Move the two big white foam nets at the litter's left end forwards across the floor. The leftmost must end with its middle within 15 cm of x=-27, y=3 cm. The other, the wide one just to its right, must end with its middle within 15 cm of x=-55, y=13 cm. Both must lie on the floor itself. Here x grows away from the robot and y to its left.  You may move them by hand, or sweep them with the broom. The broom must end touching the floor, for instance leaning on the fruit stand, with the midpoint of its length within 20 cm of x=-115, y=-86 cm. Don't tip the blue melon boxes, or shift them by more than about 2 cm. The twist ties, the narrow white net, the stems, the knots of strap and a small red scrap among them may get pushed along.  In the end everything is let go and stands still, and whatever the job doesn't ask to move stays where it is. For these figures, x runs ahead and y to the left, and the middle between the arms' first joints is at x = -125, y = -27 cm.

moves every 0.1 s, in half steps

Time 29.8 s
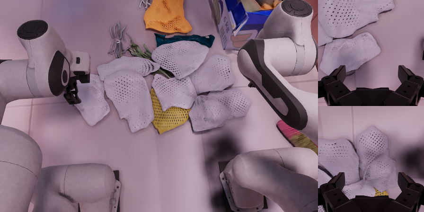C570 R577696348500600499507499400085e585610231 L423696334499600498507498400085e432611218

L492520506500490500460
L484542513500480500460
L474568521500466500460
L466592525500458500460
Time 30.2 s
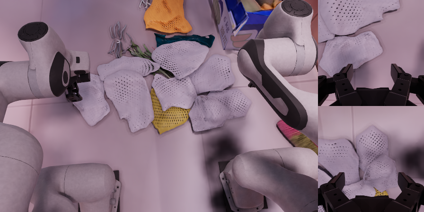C570 R577696348500600499507499400085e585610231 L422700336499600500516500401058e433610220

L470582520497464500460
L470586520497462500460
L471586524499458498460
L476572522499464498466
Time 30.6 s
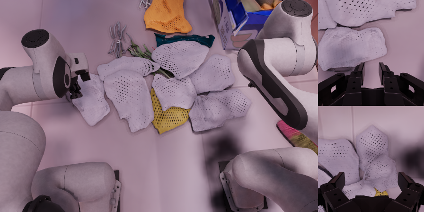C570 R577696348500600499507499400085e585610231 L417711339499600499533500406020e433607228

L475578520499462498476
L473586524499460498485
L480572519499466498495
L477582519497462500500
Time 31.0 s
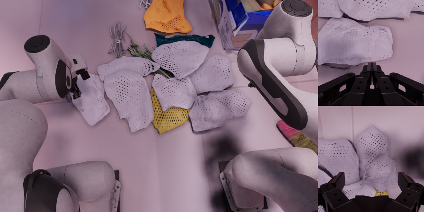C570 R577696348500600499507499400085e585610231 L413720342500600500549500413001e433604238

L475588523499458498500
L478574520499464498500
L475582520499462498499
L472586523499460498499
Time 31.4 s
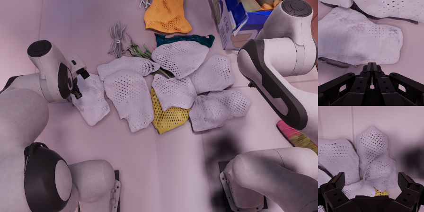C570 R577696348500600499507499400085e585610231 L410730345500600500563500422001e431603249

L478574520499466498499
L478574520499466498499
L481570521499468498499
L480564524499470498499
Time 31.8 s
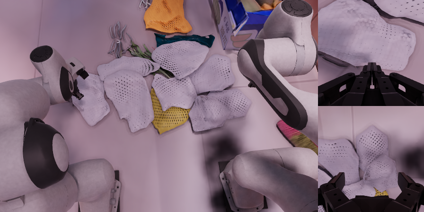C570 R577696348500600499507499400085e585610231 L406739347500600500574501433001e429603259

L483556524499472498499
L486550521499476498499
L488544520499480498499
L490538516499482498499
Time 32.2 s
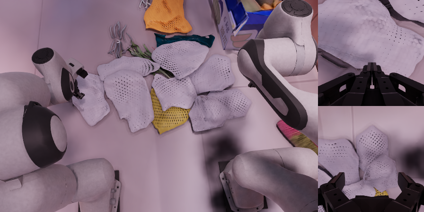C570 R577696348500600499507499400085e585610231 L405745349500600500581500441001e427603267

L490534513499484498499
L492530512499486498499
L492530512500486500499
L492530512500486500499
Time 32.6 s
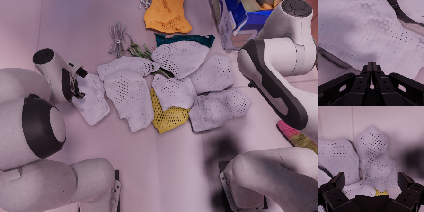C570 R577696348500600499507499400085e585610231 L404748350500600500584500445001e426604270

L493524511500490500499
L493520508499492498499
L495516507
L497512505
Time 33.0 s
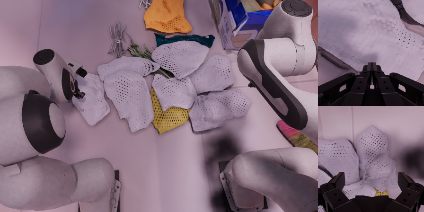C570 R577696348500600499507499400085e585610231 L403749351500600500585500447001e425605272

L498512504
L497512503
L498510504
L500508503
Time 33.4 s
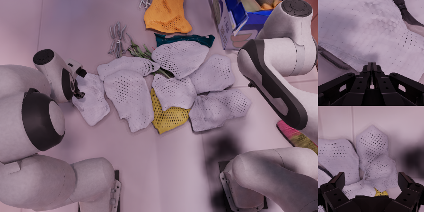C570 R577696348500600499507499400085e585610231 L403750351500600500586500449001e425605273

L500504503
hold
hold
hold
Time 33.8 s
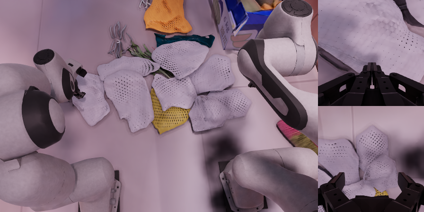C570 R577696348500600499507499400085e585610231 L403751352501600500586499449001e424605275

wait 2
L500512500500486500499
L500524503500468500499
L498536504500458500499
L498546504498454501499
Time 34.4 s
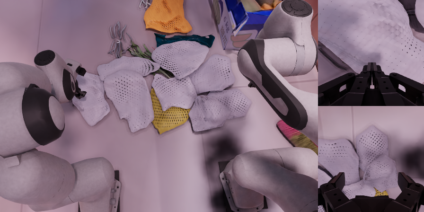C570 R577696348500600499507499400085e585610231 L403753352500600500593500462001e424606277

L498556504498468501499
L498560507498482501499
L496564508498494501499
L496566508
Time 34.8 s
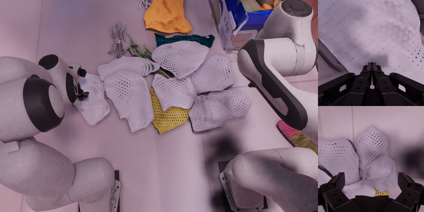C570 R577696348500600499507499400085e585610231 L403759353500600501596500473001e421608283

L477554529
L460554543
L442552562498500501499
L430554572
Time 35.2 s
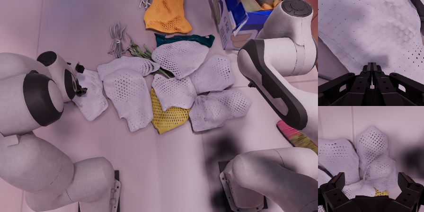C570 R577696348500600499507499400085e585610231 L399759359500600504597501474001e420610287

L431554564
L433554567493504501499
L436554570492506499499
L442554565492506499499
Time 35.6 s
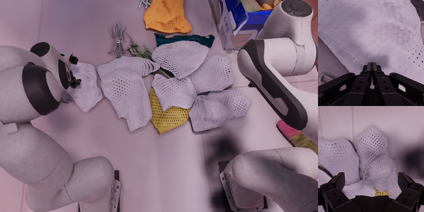C570 R577696348500600499507499400085e585610231 L391759370499600505597502475001e417613293

L447556574496506501499
L452556580501506502499
L461556576503506503499
L470556581505506503499
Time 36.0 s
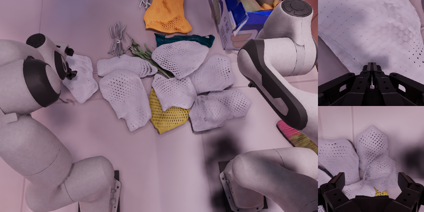C570 R577696348500600499507499400085e585610231 L386759382498600509597504475001e414617298

L477558589508506504499
L483558586508506504499
L489558594511506504499
L493558599511504504499
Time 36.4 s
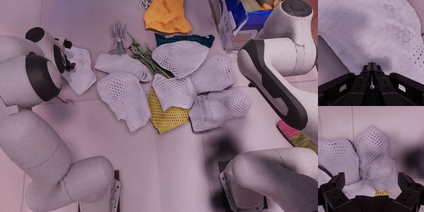C570 R577696348500600499507499400085e585610231 L382759393496599515597508475001e412621303

L496560593511504504499
L500560598511504504499
L502560601512504506499
L504562594509504505499
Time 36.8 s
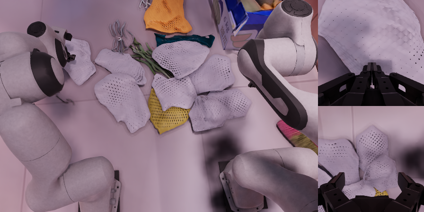C570 R577696348500600499507499400085e585610231 L381758407494597523596511475001e412626309

L510562598509504505499
L512562601509502505499
L513562592509502505499
L516562595511502504499
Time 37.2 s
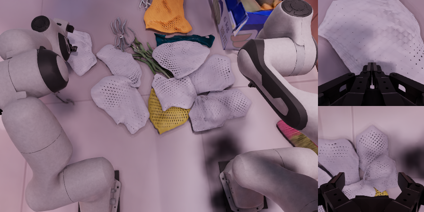C570 R577696348500600499507499400085e585610231 L381758420493595530596515476001e412632314

L520564597511502504499
L520564592509502505499
L527564594511502504499
L531566596510502502499
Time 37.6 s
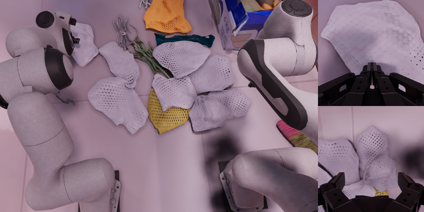C570 R577696348500600499507499400085e585610231 L383758433492592537596518477001e412638319

L532566587508502501499
L538566591508502501499
L543566594510504502499
L545568587508504501499
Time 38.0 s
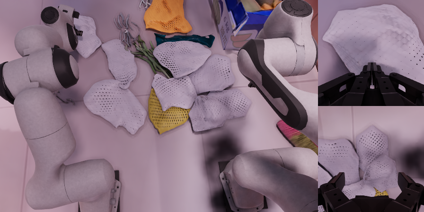C570 R577696348500600499507499400085e585610231 L385758445491589544596520479001e413645324

L552568589508504501499
L555568590510504500499
L554568582508504501499
L557568585508504501499
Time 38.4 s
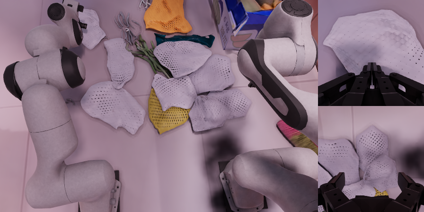C570 R577696348500600499507499400085e585610231 L389758458492586551596521480001e415654328

L562568589508504501499
L560566583508504501499
L558566581508504501499
L557566580507504502499
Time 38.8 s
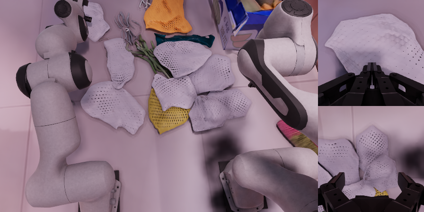C570 R577696348500600499507499400085e585610231 L394758470493582557596522481001e417664332

L555566571
L553566562
L544542539494504502499
L538522518490504503499
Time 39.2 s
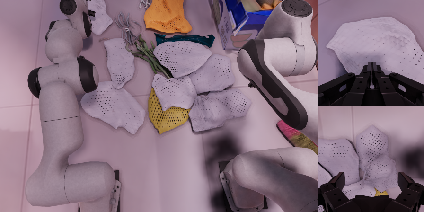C570 R577696348500600499507499400085e585610231 L397757479493579561596522483001e419674334

L531486493490504503499
L526448479490504503499
L529412456490504503499
L528376436490504503499
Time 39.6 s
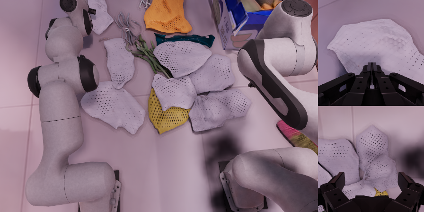C570 R577696348500600499507499400085e585610231 L399753479493579561596522482001e419670334

L527362422490504503499
L523362411491504505499
L518404421491504505499
L515448433489504506499
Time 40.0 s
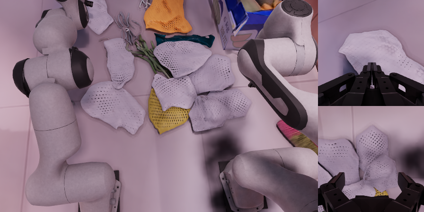C570 R577696348500600499507499400085e585610231 L401735473494579560596521482001e421652329

L512482449491504505499
L511498463492504506499
L510500474494504505499
L509492482497504505499
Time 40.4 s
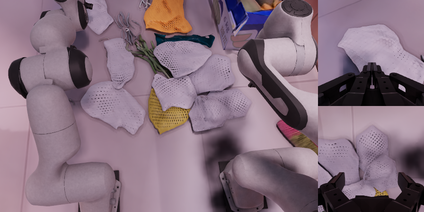C570 R577696348500600499507499400085e585610231 L401735468494581558596521481001e421647327

L508486488498504504499
L507484492
L502490496
hold
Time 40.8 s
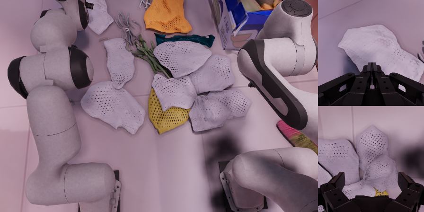C570 R577696348500600499507499400085e585610231 L403733467493581558595522480001e422645326

hold
L498506501
L500504503
L501502504
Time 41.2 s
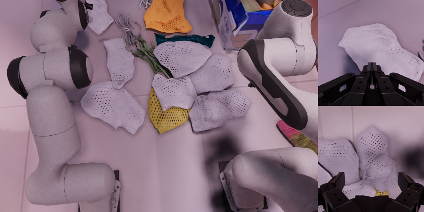C570 R577696348500600499507499400085e585610231 L402733467493582557595523480001e422645325

L499502506
L499502506
L499502506
L499502506
L499502506
L499502506
L499502506
L499502506
L499502506
L501500504
L501500504
hold
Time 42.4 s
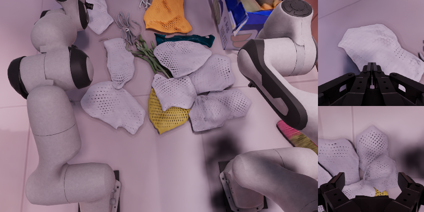C570 R577696348500600499507499400085e585610231 L402733467493581558595523480001e422645326

hold
hold
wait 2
L507502474494496499499
L517504448490494498499
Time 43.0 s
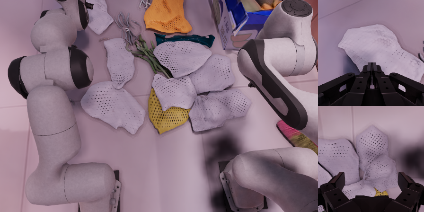C570 R577696348500600499507499400085e585610231 L403734467493581558595522480001e423645325

L525506420486492496499
L534502395482490497499
L537496377481488495499
L526490396485490497499
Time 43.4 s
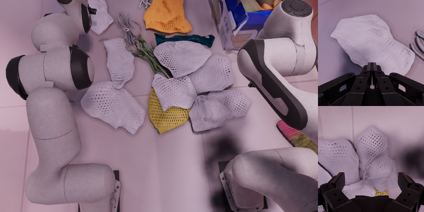C570 R577696348500600499507499400085e585610231 L407736459494585553596519481001e425640323

L526488389485488497499
L522492381482488497499
L526496370479486496499
L522494387482488497499
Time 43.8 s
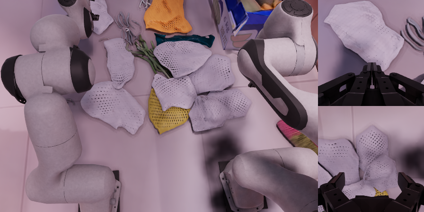C570 R577696348500600499507499400085e585610231 L411736448494588546597516483001e428633317

L523492386483488495499
L524494380483486495499
L525496372482486497499
L520494388485488497499
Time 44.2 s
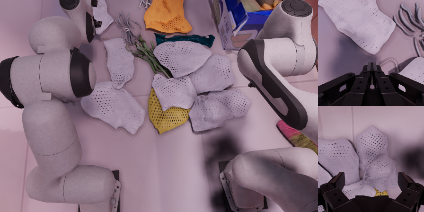C570 R577696348500600499507499400085e585610231 L415737436494592540598513485001e430626312

L522494384485488497499
L522494381485488497499
L525496372482486497499
L520494388485488497499
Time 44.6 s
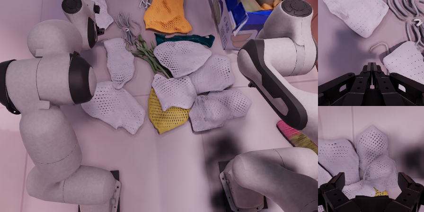C570 R577696348500600499507499400085e585610231 L419738425495594533599509489001e432621306

L520492386483488498499
L519494381483488498499
L522496371482488500499
L516494389487490500499
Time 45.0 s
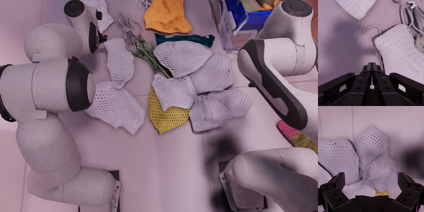C570 R577696348500600499507499400085e585610231 L423738413496596526599506492001e433617300

L518494385486490499499
L519494381484488500499
L522496371483488498499
L517496391486490499499
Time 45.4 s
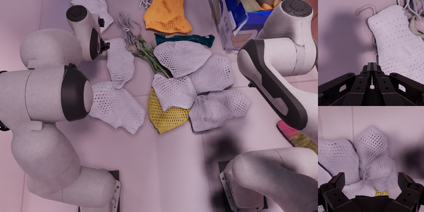C570 R577696348500600499507499400085e585610231 L426739402497598519600504495001e434613294

L519496387486490499499
L518496382484488500499
L522498374483488498499
L517498391487490500499
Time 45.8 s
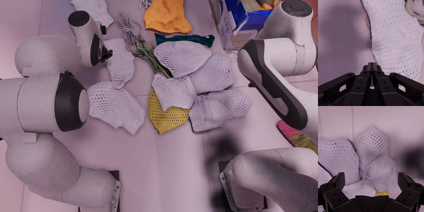C570 R577696348500600499507499400085e585610231 L430739390498599512600502499001e433610288

L519500390486490499499
L519504384486488499499
L524506375483488498499
L518504392486490499499
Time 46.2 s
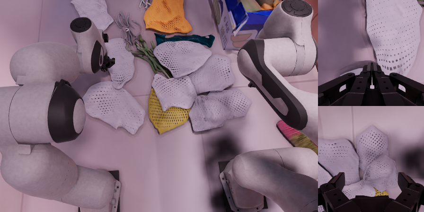C570 R577696348500600499507499400085e585610231 L433740379500600506600500503001e433607282

L521508390490492500499
L523512389492492499499
L527520378491492502499
L521516396493494501499
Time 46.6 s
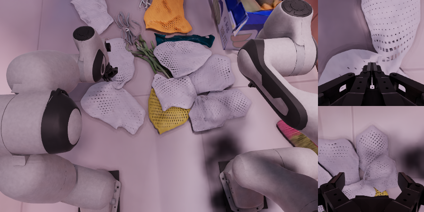C570 R577696348500600499507499400085e585610231 L437743367501600500600499505001e432606277

L521518396
L519520402
L518522405
L517522414
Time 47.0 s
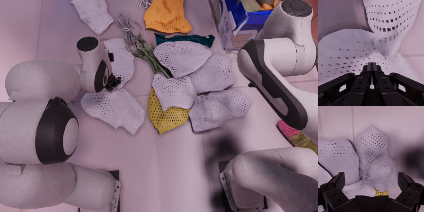C570 R577696348500600499507499400085e585610231 L440746357501600498600499506001e431605273

L513516427505498503499
L511514437505498503499
L510512446505498503499
L510510448
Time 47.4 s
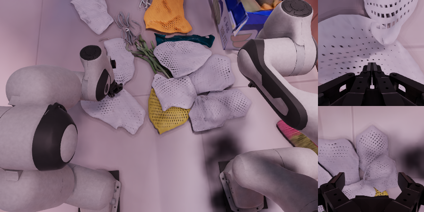C570 R577696348500600499507499400085e585610231 L442748351500600498600500506001e431604271

L508510452
L507510455
L507510455
L507510455
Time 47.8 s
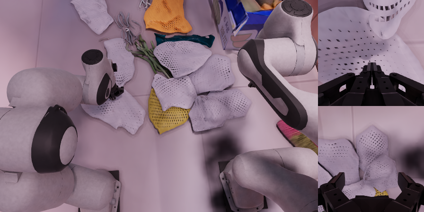C570 R577696348500600499507499400085e585610231 L443750349500600498600500506001e431604270

L507508458
L504506463
L503502469
L503500472
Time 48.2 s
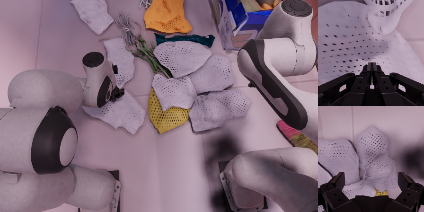C570 R577696348500600499507499400085e585610231 L443751347500600498600500506001e431604270

L501500473
L501500473
L501500473
L499500480
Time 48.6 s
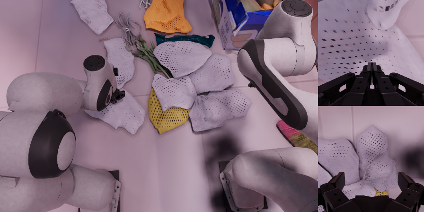C570 R577696348500600499507499400085e585610231 L444751344499600499600501506001e431604268

L498500488
L496500498
L497500503
L499502506
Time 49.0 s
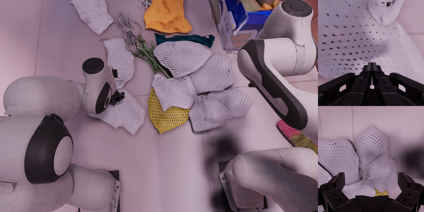C570 R577696348500600499507499400085e585610231 L443750343500600500600500507001e430603266

L499502506
L501502504
L501502504
L499502506
L499502506
L499502506
L500502503
L500504503
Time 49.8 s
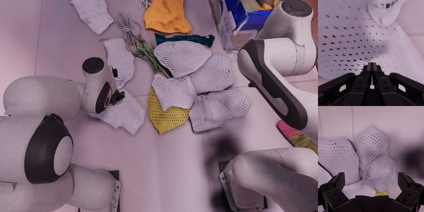C570 R577696348500600499507499400085e585610231 L443750344500600501600500507001e430603266

L498504501
hold
hold
hold
